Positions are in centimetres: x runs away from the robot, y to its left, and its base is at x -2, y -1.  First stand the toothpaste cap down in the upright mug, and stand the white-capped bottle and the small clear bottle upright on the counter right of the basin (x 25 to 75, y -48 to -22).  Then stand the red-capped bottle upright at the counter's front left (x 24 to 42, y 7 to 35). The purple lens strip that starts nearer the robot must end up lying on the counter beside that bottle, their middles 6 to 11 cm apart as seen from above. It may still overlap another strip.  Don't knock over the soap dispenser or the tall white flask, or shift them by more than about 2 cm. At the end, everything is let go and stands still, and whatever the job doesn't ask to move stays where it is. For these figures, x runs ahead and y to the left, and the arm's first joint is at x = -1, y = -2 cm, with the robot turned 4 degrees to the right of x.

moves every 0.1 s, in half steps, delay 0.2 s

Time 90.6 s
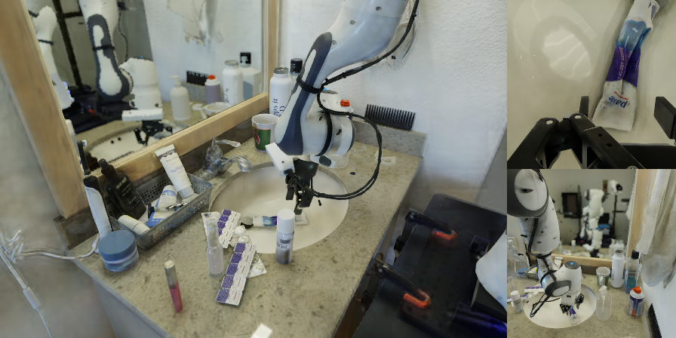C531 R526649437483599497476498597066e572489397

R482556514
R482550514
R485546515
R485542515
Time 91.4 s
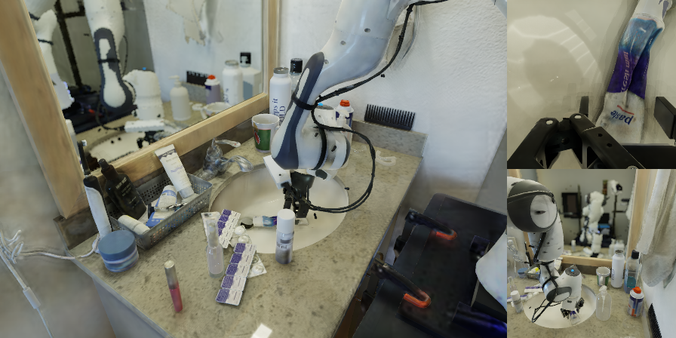C531 R525658437483599497476498597066e570496401

R488526514
R490522513
R489520511
R491520510
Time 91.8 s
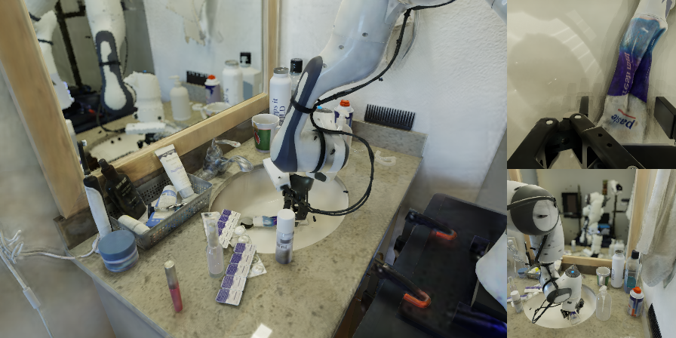C531 R524659437483599498476498597066e569498402

R492520508
R494516507
R495510504
R497502503
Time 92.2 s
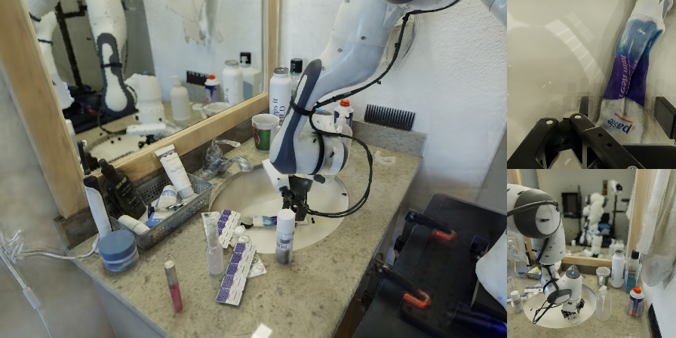C531 R523662438482598498477497597066e569500403

hold
R500494500
R501494497
R503496497
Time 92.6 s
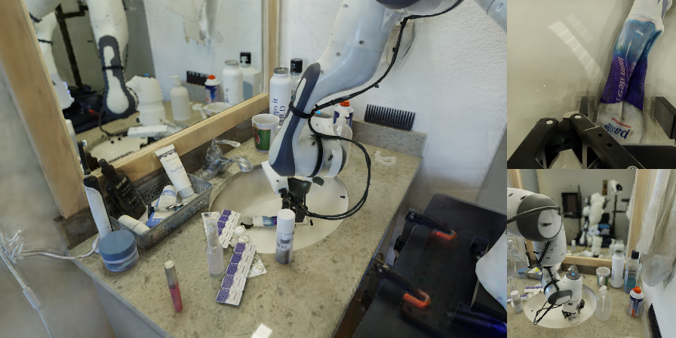C531 R523662439482598499477497597066e569502403

R503496497
R503496497
R503496497
R503496497
R503496497
R503496497
R503496497
R503496497
R503496497
R502496499
R502496499
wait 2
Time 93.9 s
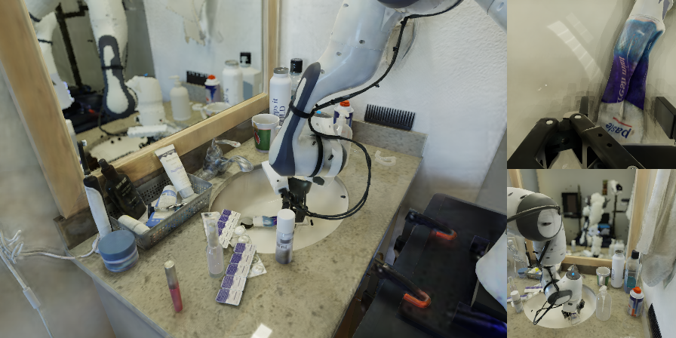C531 R523662438482598499477497597066e569501403

hold
hold
hold
R500500500501500502460
R500500500501500502460
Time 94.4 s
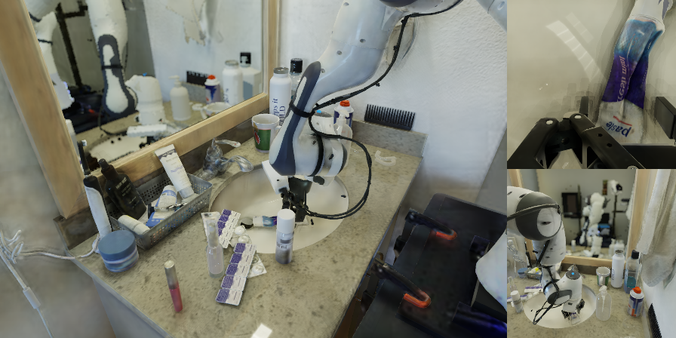C531 R523662438482598499477497597066e569501403

R500500500500500500460
R499502503500500500460
R498502501500500500460
R497502503500500500463
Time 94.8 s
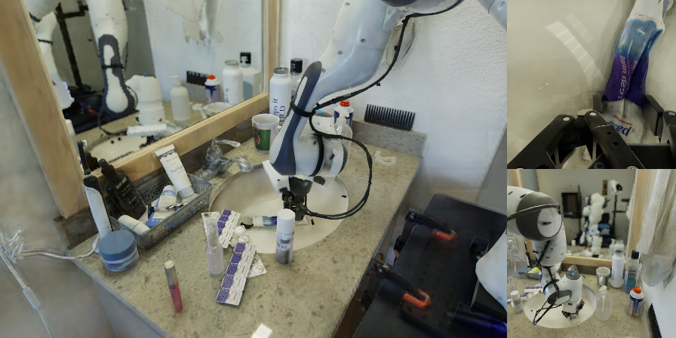C531 R523662438482598499477497597037e570501403

R497502503500500500463
R497502503500500500463
R497502503
R497502503
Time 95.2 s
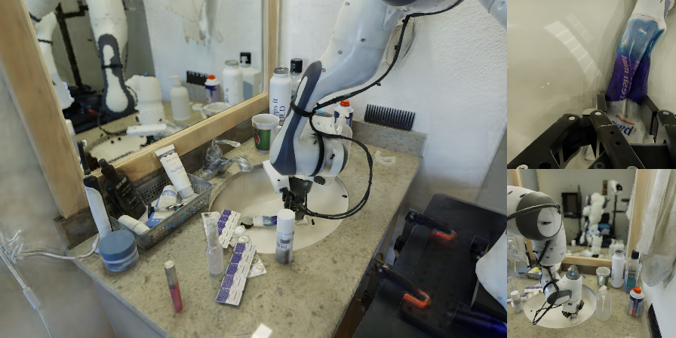C531 R523662438482598499477497597037e570500403

R497502503
R497502503
R499488503
R502474504
R505456507
R510438509
R513446501
R518460492
R520478485
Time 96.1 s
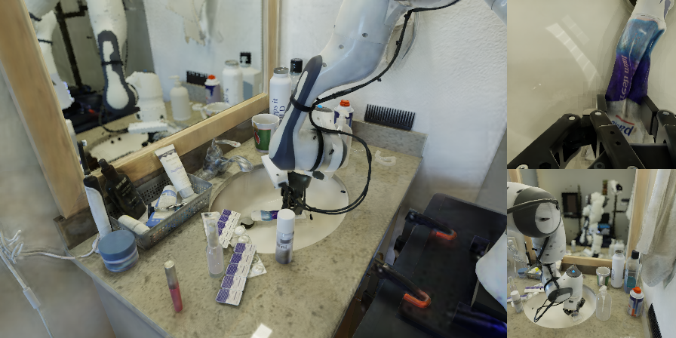C531 R522656441480598501477495597037e571498402

R519488483
R519494483
R517494484
R514492488
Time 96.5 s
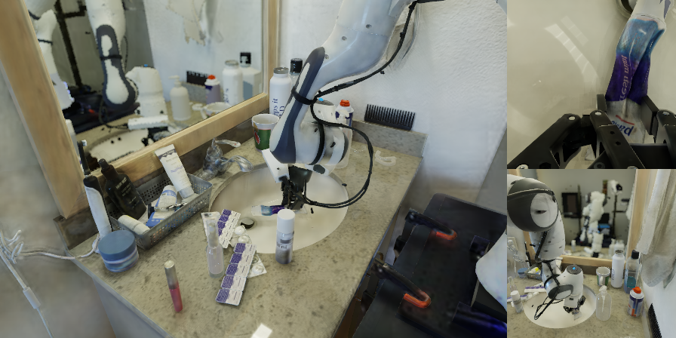C531 R523654441481598500477495597037e571495401

R508492492
R502494495
hold
hold
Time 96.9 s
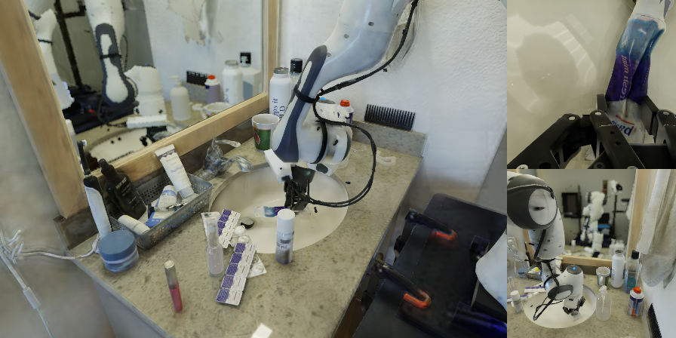C531 R525653440482598499477497597037e572494401

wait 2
R498504501
R498504501
R499504503
R499504503
R499502503
R499502503
R499502503
R499502503
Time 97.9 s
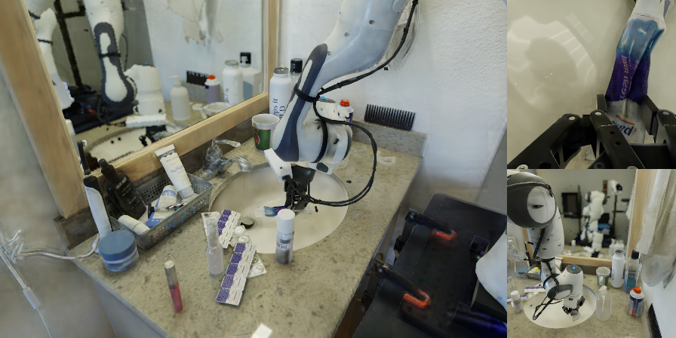C531 R525653440482598499476497597037e572492400

R499502503
R498502501
R496502502
R496502502
R503476512
R508448520
R518406534
R525370539
R531344539
R536332535
R535332531504490494490
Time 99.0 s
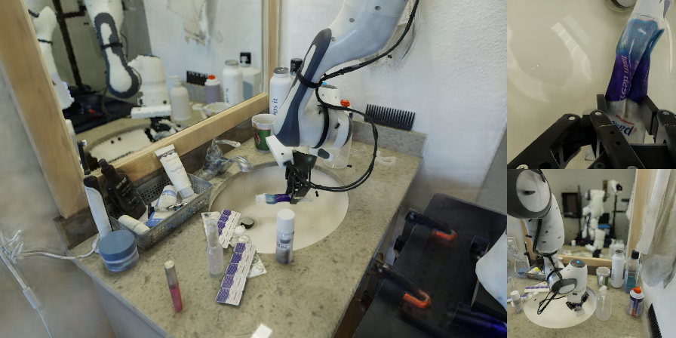C531 R526641448481598500477496597037e575485395

R534340529512484486490
R526364522519476477490
R519386514523472473490
R512408508527468471490
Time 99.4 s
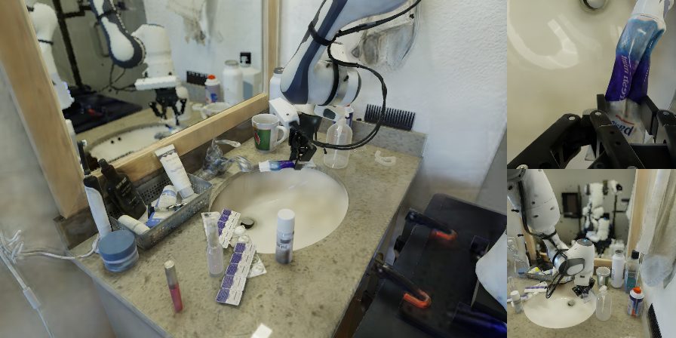C531 R529617457485599504471492595037e579472385

R510422509529466471490
R510430513528466469490
R508430518528466469490
R502430521529466471490
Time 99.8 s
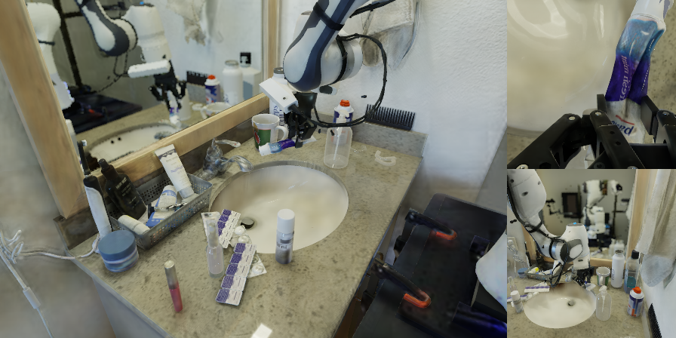C531 R528603460497598518453483587037e579466375

R497428525529466471490
R491428530531466470490
R485428532531466470490
R481430536531466470490
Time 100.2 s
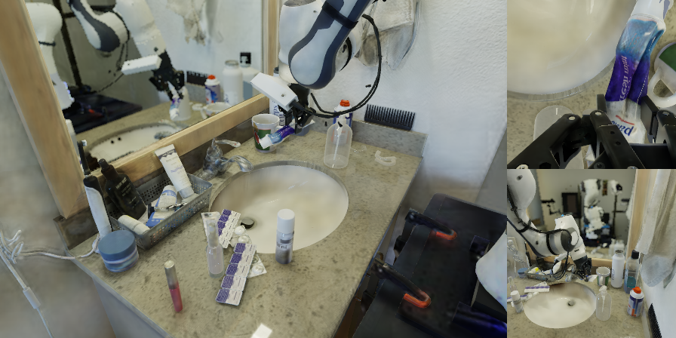C531 R527595463505595531438479575037e579463369

R477432538533466469490
R473434539533466469490
R471436540533466469490
R468438542533466469490
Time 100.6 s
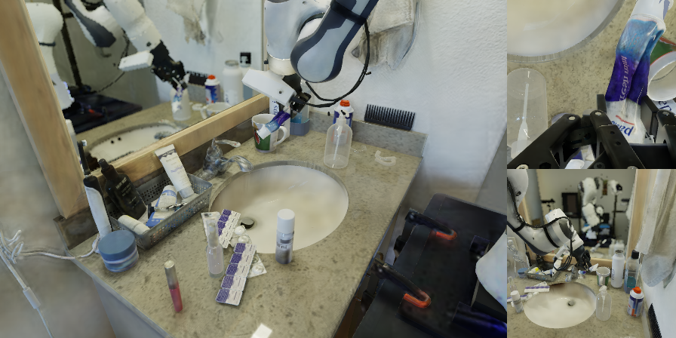C531 R522583469512586549421478557037e578462365

R465442545534464468490
R462444549534464468490
R461450551534464468490
R458454555536464467490
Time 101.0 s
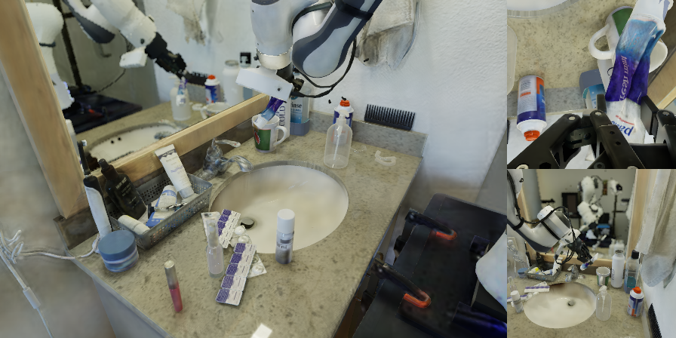C531 R516574474512576564409482538037e576462362

R455458558536464467490
R455466562536464467490
R455472569536464467490
R467492572534466468490
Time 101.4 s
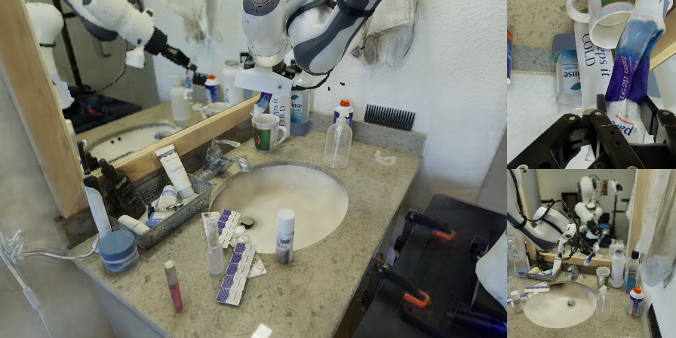C531 R511567479510564576403489521037e573463361

R477510570530468472490
R483524557521474478490
R491534545515478483490
R492536534512480486490
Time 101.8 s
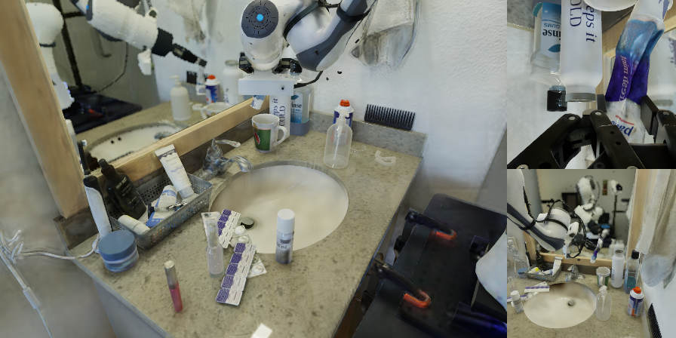C531 R508563489506548587400502506037e567468361

R496536528508482488490
R498536522505486491490
R500534520503486492490
R499534518503486492490
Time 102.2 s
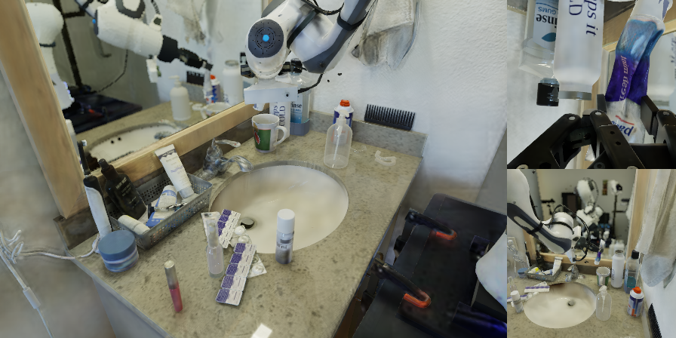C531 R508566493503543590400507500037e562471362

R501534517503488492490
R502534516501488493490
R501530513500490494490
R500526511498490494490
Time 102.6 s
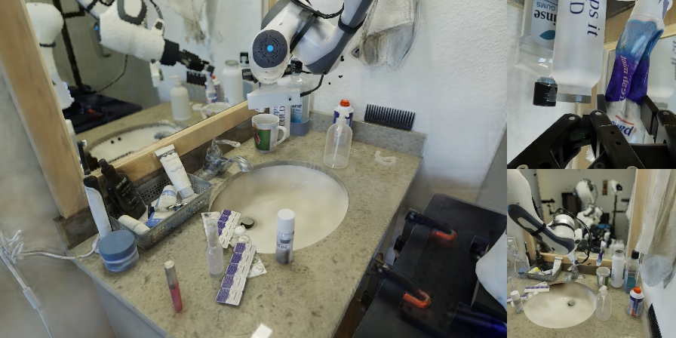C531 R509568495502540592400509498037e560473362

R499524509498492494490
R499522509496492495490
R500522506497492497490
R500522506497492497490
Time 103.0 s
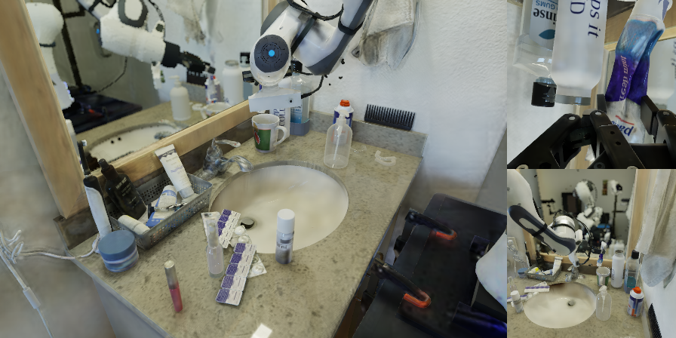C531 R509568495501539592401510497037e559474362

R503520507497494497490
R500514506
R498508505
R496502502
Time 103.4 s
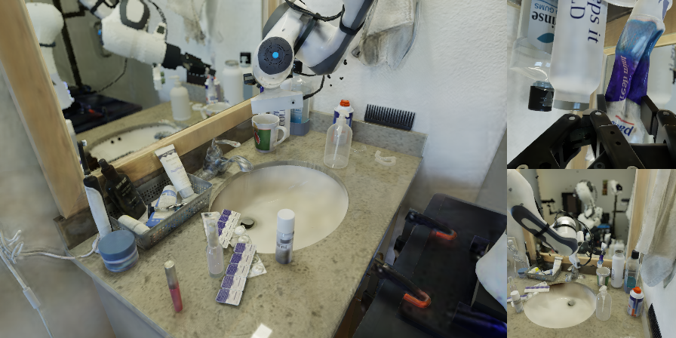C531 R509570496499540592401511494037e559475363

R495500498
R497500497
hold
hold
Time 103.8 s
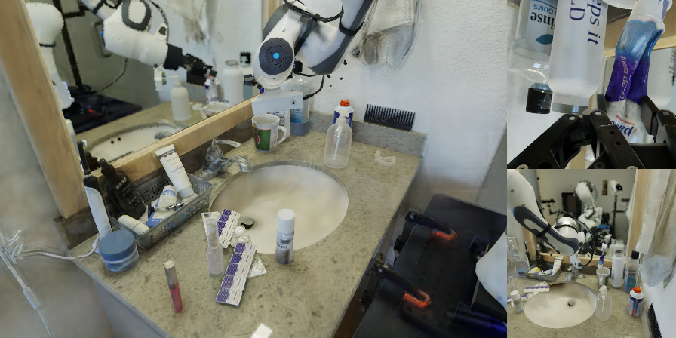C531 R509571496498540592401512493037e558476364

hold
hold
hold
hold
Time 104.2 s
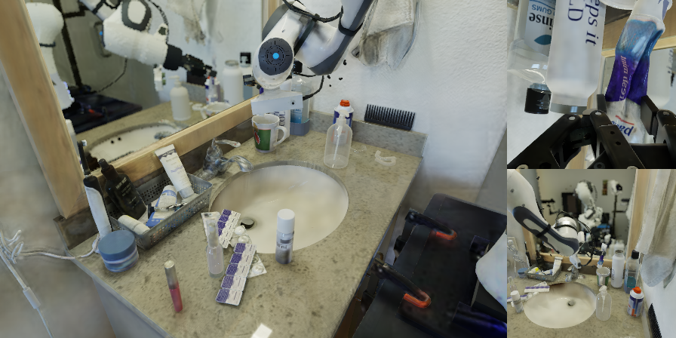C531 R508571496498540591401511493037e558476364

hold
R509516507504500498490
R516534513505496496490
R520554518505496496490
R521570519
R511578517
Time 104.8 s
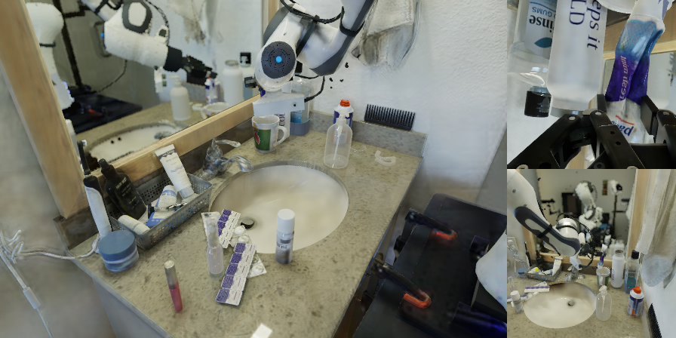C531 R510575497497540592401512491037e557477365

R502578516
R495556513
R492546512506500500490
R492536512506500500490e489526520
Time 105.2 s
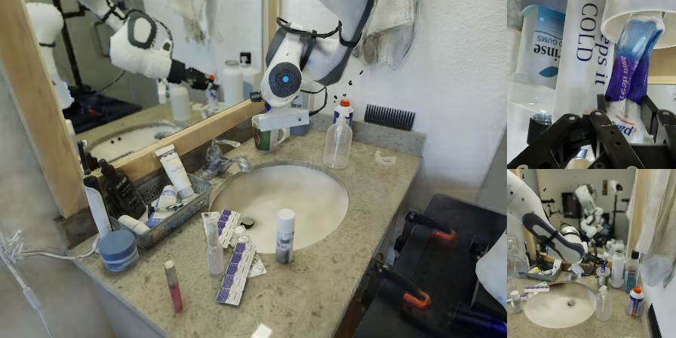C531 R513586498497541591401513491037e554482368

R494532511506500500490e494520522
R498530510
R499520509
R499514507
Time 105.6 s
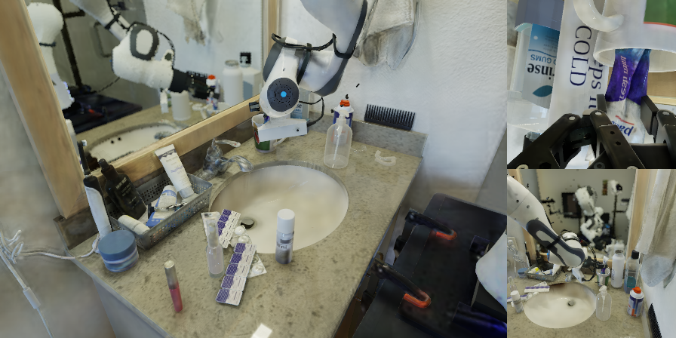C531 R512592498497540591401513491037e553485370

R497514508
R496514506e502508516
R497518508e504508520
R499518507
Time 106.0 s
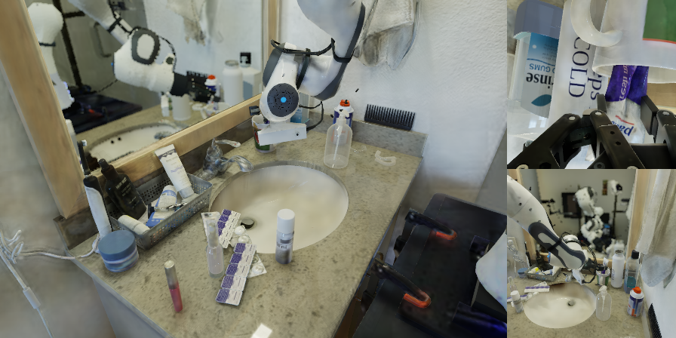C531 R512595498497540591401512491037e552487372

R503510507
R503510503
R504508500
R504508498
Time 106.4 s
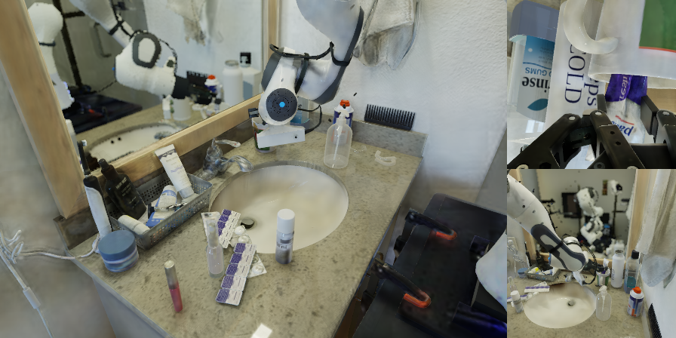C531 R511596499496539592401512491037e553487374

R504508498
R504508498
R504508498
R504508498
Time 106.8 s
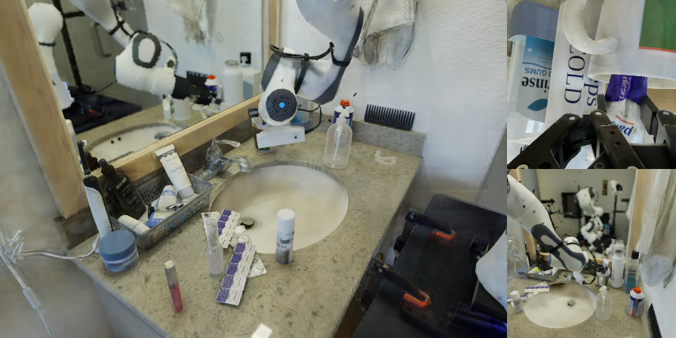C531 R511596499496539592401512491037e553488374

R506508498
R506508500
R506508500
R506506500
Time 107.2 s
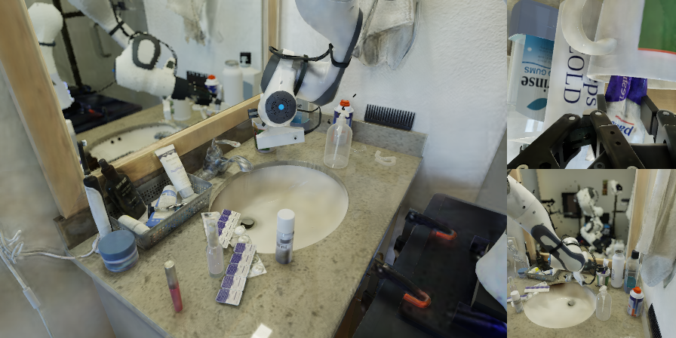C531 R511596499497538592401512491037e553488374

R506506498
R506506498499500498520
R506506498499500498520
R506506498499500498520
R502502499499500498514
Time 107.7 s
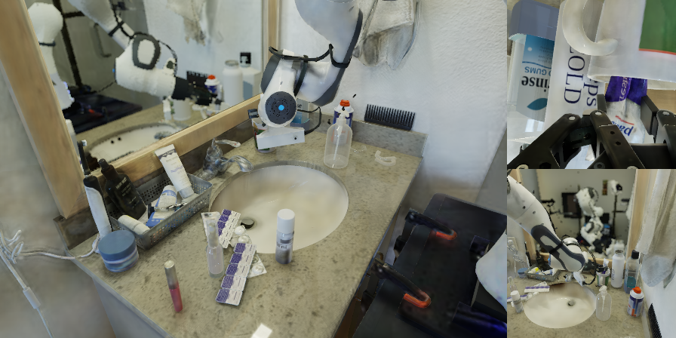C531 R511597499497538592401513491043e553488375

R496490502500500500506
R494482502
R493482503
R494484502
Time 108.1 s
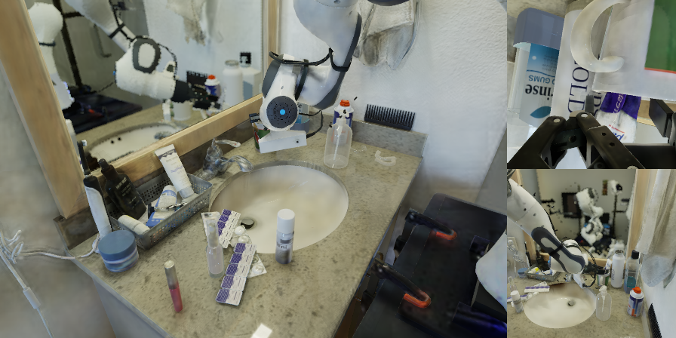C531 R512599499497539592401514491057e552489375

R496486502
R500490500
R502496499
R504500498
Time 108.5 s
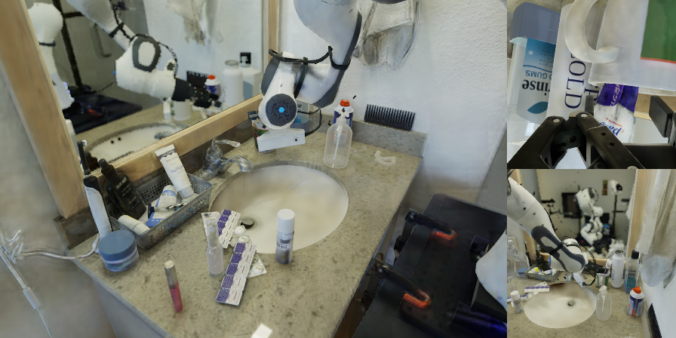C531 R511597499497538592401513491058e552489375

R505494485
R504486472
R503478460
R503474449
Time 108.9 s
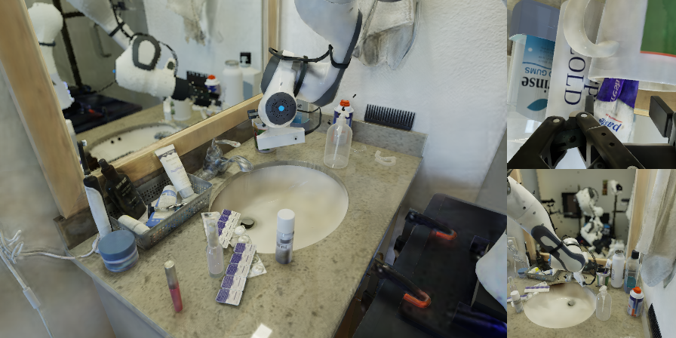C531 R511597499497538593401513491058e553488374

R504474442e526452474
R505476439e527452476
R504480438
R503482436
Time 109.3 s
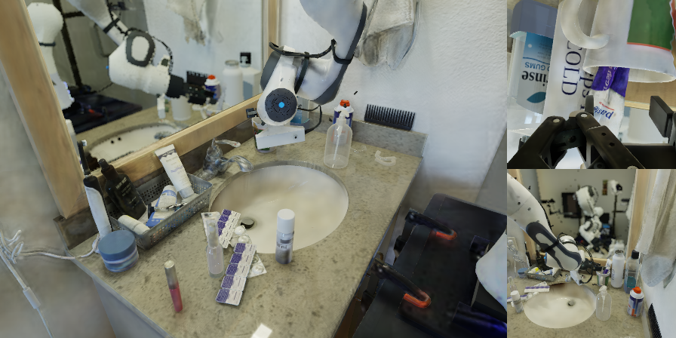C531 R509594493496539592401513490058e555483371

R498484423500504500511
R493484412500504500511
R491484402498506501508
R492484397497508499500
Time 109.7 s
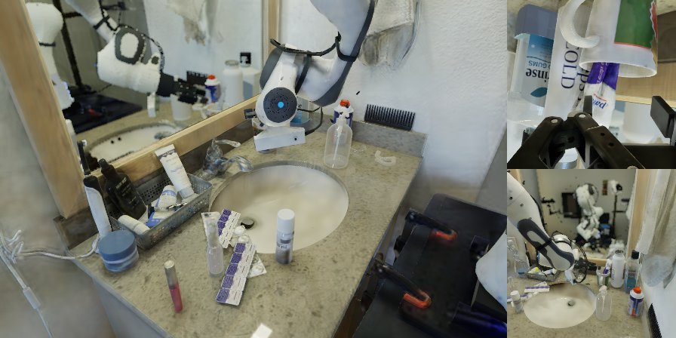C531 R508592484496540592401512490069e557478367

R494484398494510500500
R497486399492510501500e538456471
R500486400490512502500e542456476
R502486402488512503500
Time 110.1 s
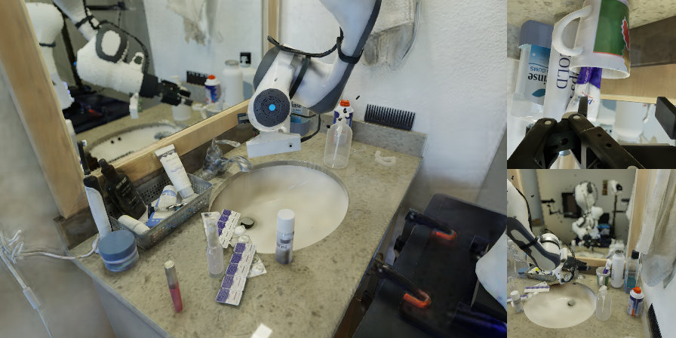C531 R504591470498543590401511493068e560473362

R504484401488512503500
R506484400488514503500
R512486400487514501500
R514488399486514502500
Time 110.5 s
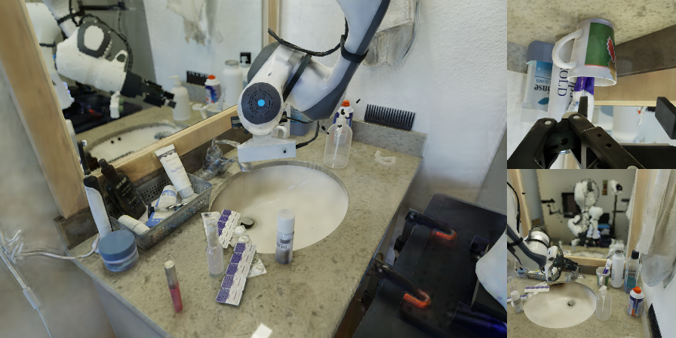C531 R502590458501549587400508497068e564469359

R521490400486514502500
R527490400486514502500
R533490402488512503500
R537492402488512503500
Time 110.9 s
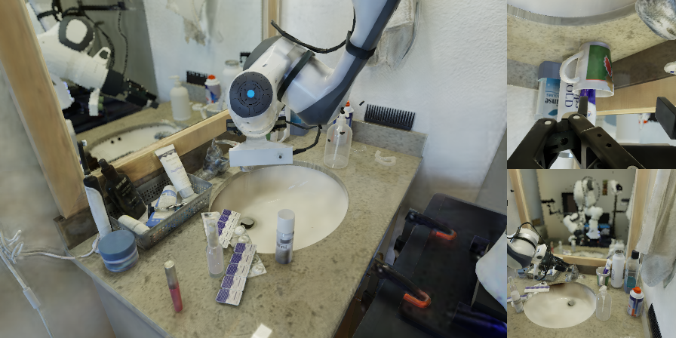C531 R501589443505556583400505502068e569465355

R542494402487514501500
R542496402486514502500
R540496403486514502500
R540498403487514501500
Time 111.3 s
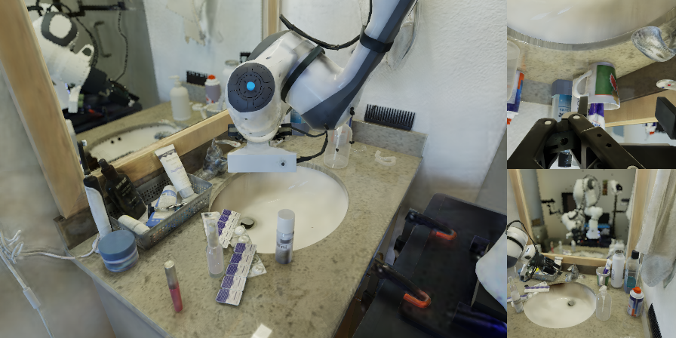C531 R504589428508564577400503508068e575461352

R538498404487514501500
R537500402488514503500
R535502403488514503500
R534502405488514503500
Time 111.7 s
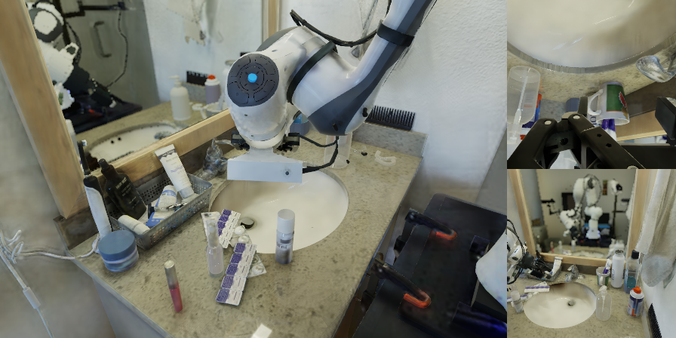C531 R507590413510570571401501513068e580458349

R532502406488514503500
R532502404488516503500
R530502405488516503500
R529502403489516505500
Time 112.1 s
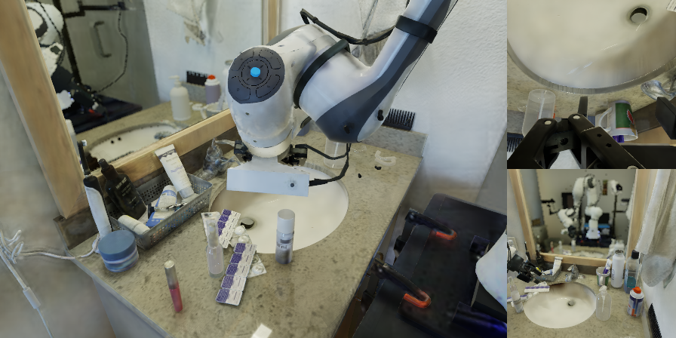C531 R510591401512575565401501517068e583456347

R525502405491514504500
R525502405493514503500
R522500434496512502500
R520498440499512503500
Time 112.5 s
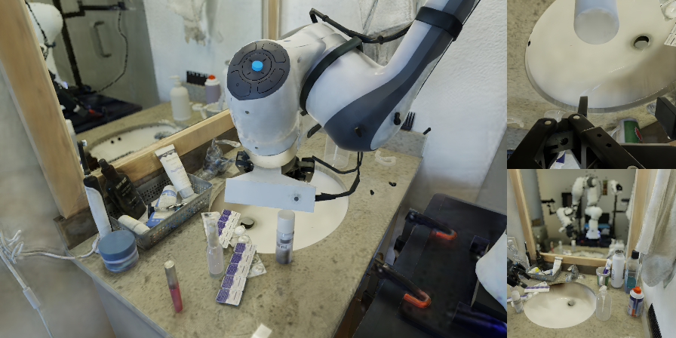C531 R511593385513581558402500522068e586455345

R520498444501512502500
R518498445501512502500
R517498458503510501500
R517498463504508500500
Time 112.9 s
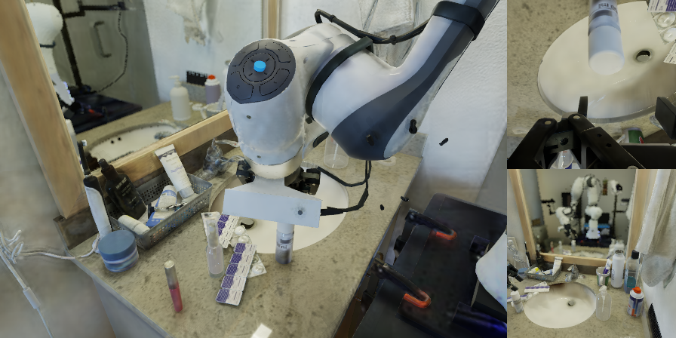C531 R512593376513582555403500523068e587454343

R517498469504508498500
R517498469504508498500
R516498472504510500500
R514498472504510500500
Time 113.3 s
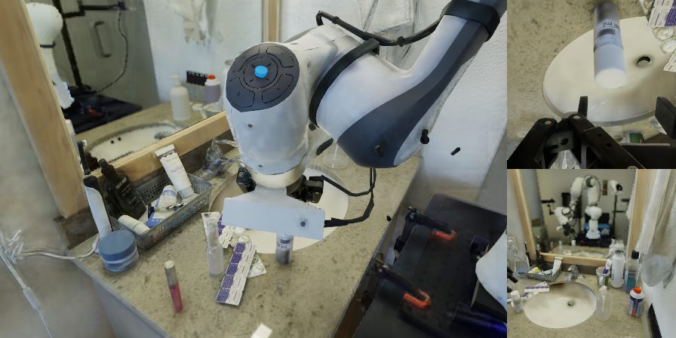C531 R512593371513582555403500523068e588454342

R513498475504508500500
R513498475504508500500
R512496478504508500500
R512496482504508500500
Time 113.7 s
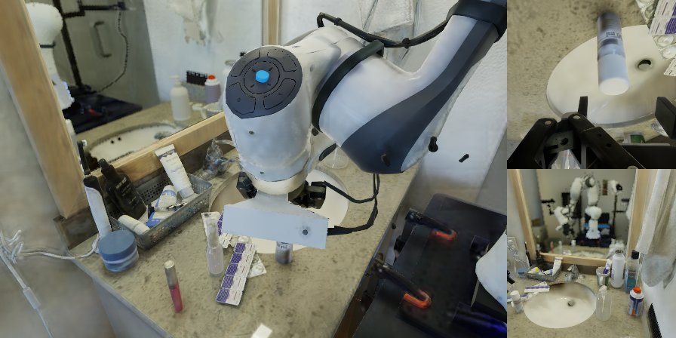C531 R512593368513582555403500524068e588454341

R512496488504508500500
R512496493504508500500
R513496495503510501500
R513496495503510501500
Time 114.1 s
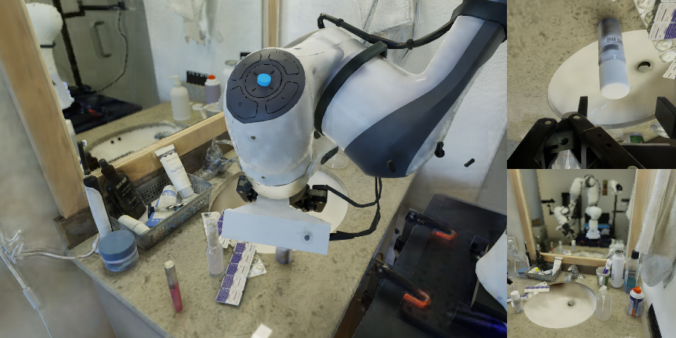C531 R512593366513582555403500523068e588454341

R513496495504508500500
R511498495504506498500
R507498495
R503500497
hold
